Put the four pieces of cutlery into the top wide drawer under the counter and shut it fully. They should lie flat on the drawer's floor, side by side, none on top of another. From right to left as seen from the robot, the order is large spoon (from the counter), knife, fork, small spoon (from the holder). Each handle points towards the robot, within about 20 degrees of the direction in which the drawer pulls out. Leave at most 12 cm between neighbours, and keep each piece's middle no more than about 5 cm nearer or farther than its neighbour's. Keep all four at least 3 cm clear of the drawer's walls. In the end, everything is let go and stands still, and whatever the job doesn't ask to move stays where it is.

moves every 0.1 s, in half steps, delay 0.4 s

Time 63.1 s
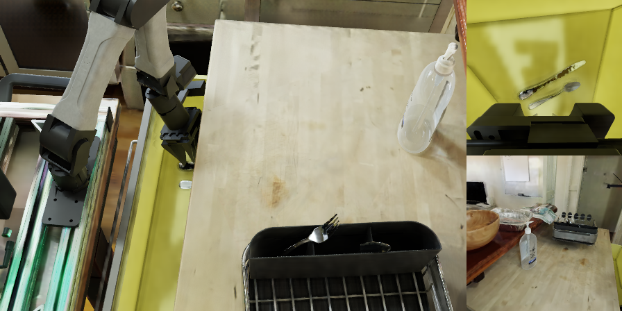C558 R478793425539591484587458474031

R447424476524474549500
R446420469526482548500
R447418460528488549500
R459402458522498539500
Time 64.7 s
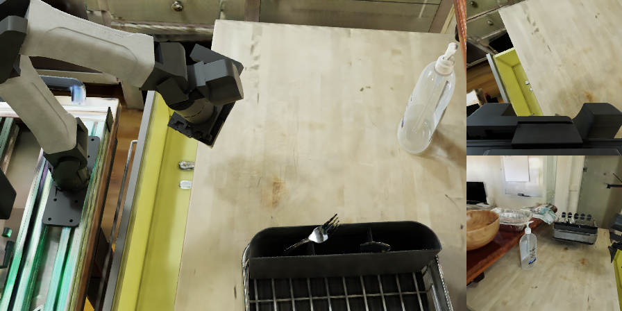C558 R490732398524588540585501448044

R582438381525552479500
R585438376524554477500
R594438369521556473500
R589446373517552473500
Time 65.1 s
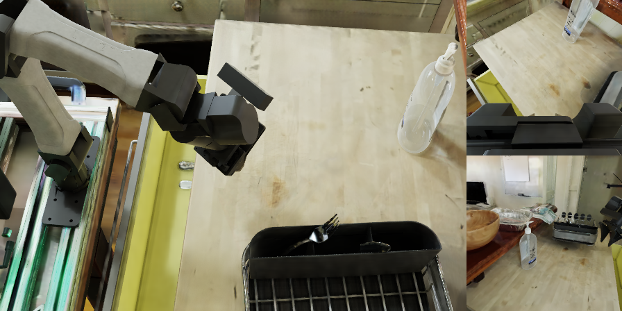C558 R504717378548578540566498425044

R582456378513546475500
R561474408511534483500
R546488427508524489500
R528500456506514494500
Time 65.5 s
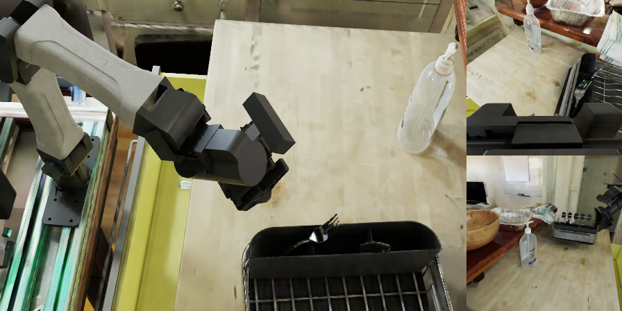C558 R516706357567568530541499409044

R516508475504508497500
R511510483503506499500
R511510483
R509512484
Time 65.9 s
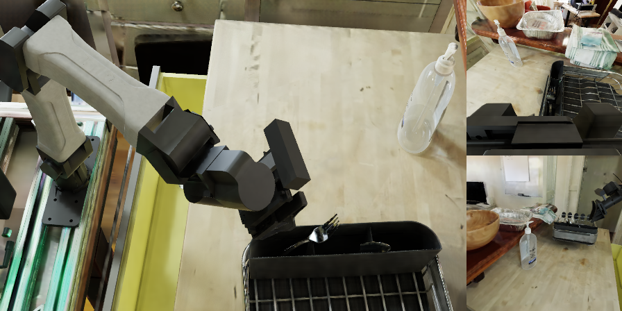C558 R525701344578560520525500403044

R509512484
R508510486
R504508488
R502502492
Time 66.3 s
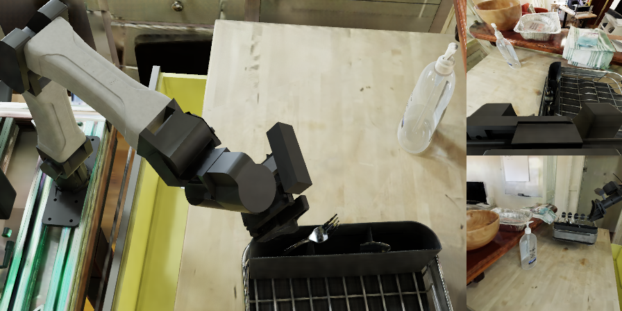C558 R525700343578559519523501403044

R501496494
R501496498
hold
hold
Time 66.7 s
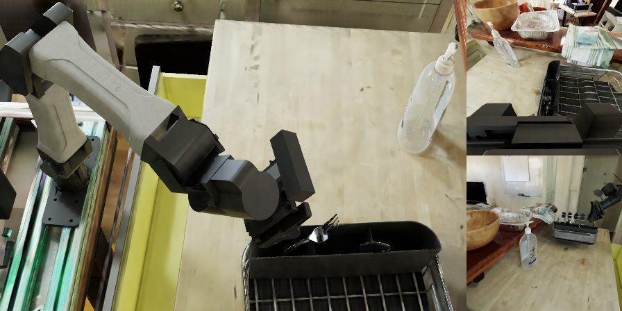C558 R526702342578559519522502402044

hold
hold
R519510499500500500500
R539518499499502497500
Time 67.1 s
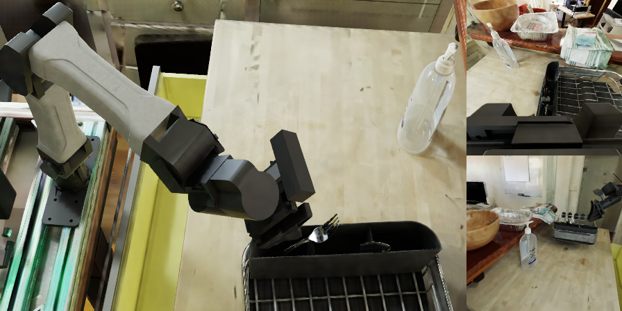C558 R527702341579559518521501402044

R559530500
R570538506
R563532509
R555524507
R542516502496502498500
R538514502
R531516505
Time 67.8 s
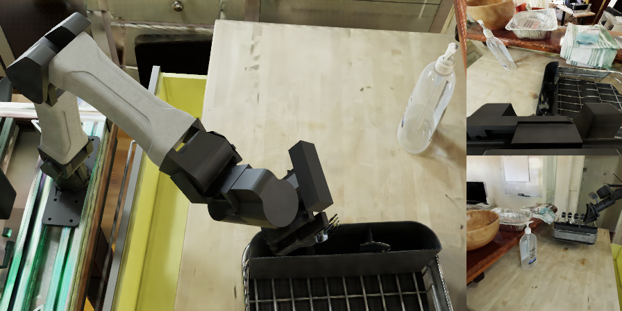C558 R534708341579559518521502402044

R527522510498498499500
R519516508
R512512507
R507506504
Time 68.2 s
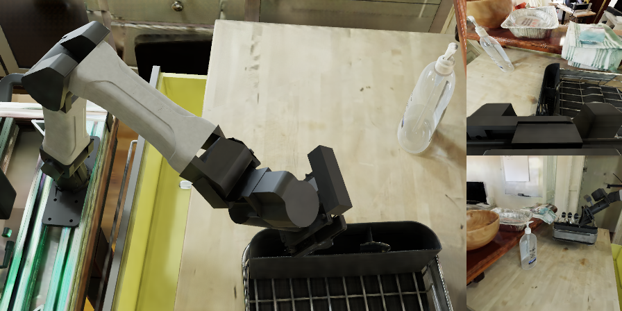C558 R540711342579559518520502402044

R506502506
R506502506499500502460
R504502505499500502460
R504502505499500502469
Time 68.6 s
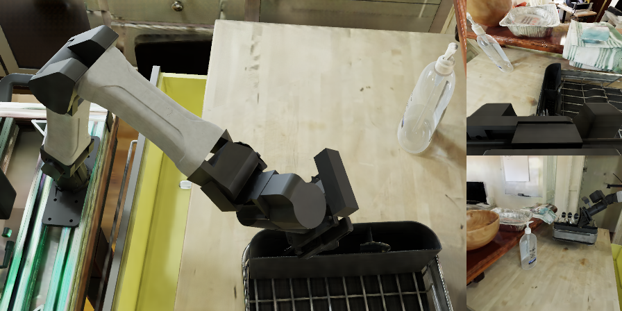C558 R542714343579559518521502402044

R502504501499500502478
R500504500499500502478
R499504502499500502478
R493488505502500505490
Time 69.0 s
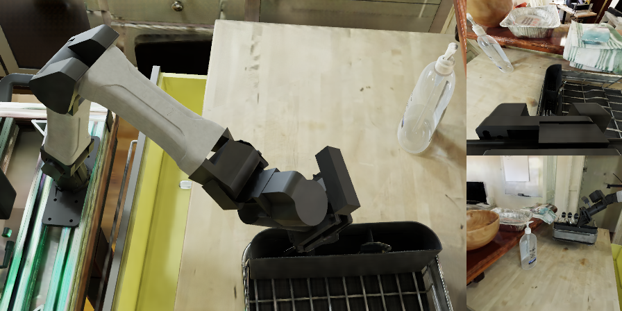C558 R543713343579559518521501402022

R486470509504500509490
R485440510505500507490
R485414510505500507490
R484404509505500507490
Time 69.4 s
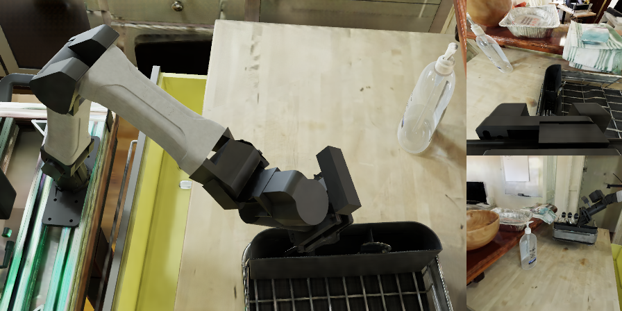C558 R543713343579559517521501402022

R480400512505500507490
R480408512505498507490
R479422514508498511490
R485438510507498508490
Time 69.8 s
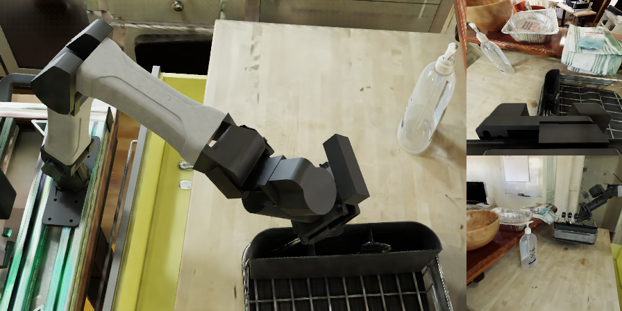C558 R544703343578560517521501402022

R491448509504498505490
R485476510504498505490
R485496510505498507490
R485508510505498507490
